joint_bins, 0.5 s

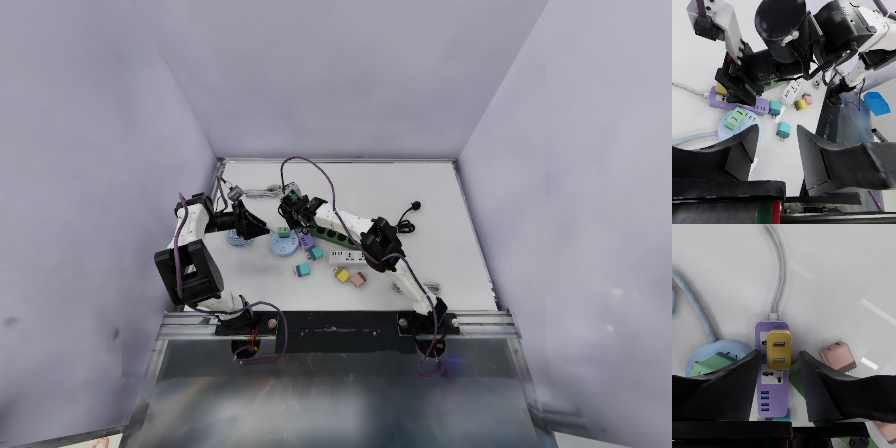R joints 53 141 124 -35 16 18, 388 150 58, 57 30 -77, 49 -87 2, 52. L joints 21 89 65 -71 76 63, 276 243 197, 32 -91 -25, -75 -41 52, 56. Camera -167 11 944, 52 -1 -86, -1 -100 0

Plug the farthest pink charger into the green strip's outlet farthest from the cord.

128 127 153 103 127 127 155 128 128 128 128 128 128 161
